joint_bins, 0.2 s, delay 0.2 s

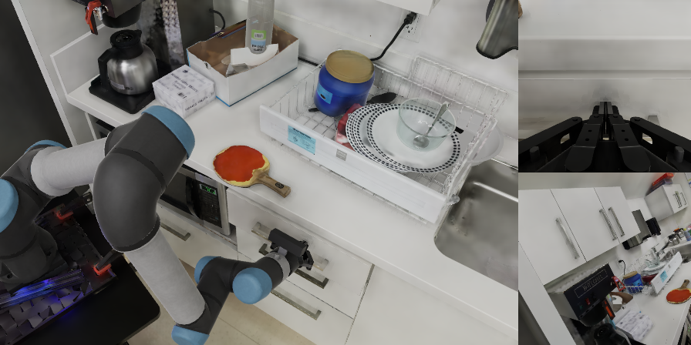R joints -242 -32 106 -182 -34 -68, 582 -384 -75, 82 22 -53, 26 -96 0, 1. Camera 43 -837 1016, 43 50 -75, 76 -65 0

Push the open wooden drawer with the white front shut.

130 130 125 125 128 133 1
